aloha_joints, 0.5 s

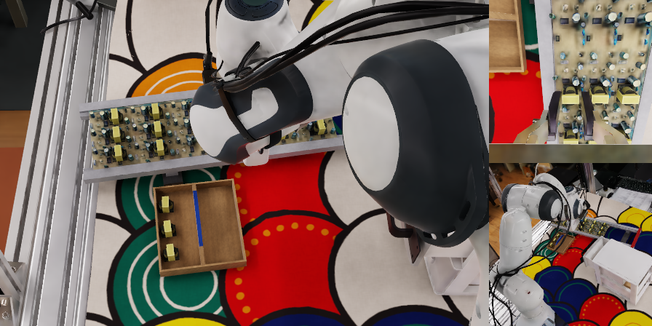R joints 1 30 15 -120 -20 154 -23, 581 176 63, 11 1 -99, 98 14 11, 22. Camera -7 207 892, 54 -3 -84, -2 -100 2
[0.015, 0.519, 0.264, -2.093, -0.344, 2.693, -0.395, 0.28]

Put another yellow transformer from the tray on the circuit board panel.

[0.033, 0.427, 0.316, -2.143, -0.293, 2.622, -0.350, 0.27]
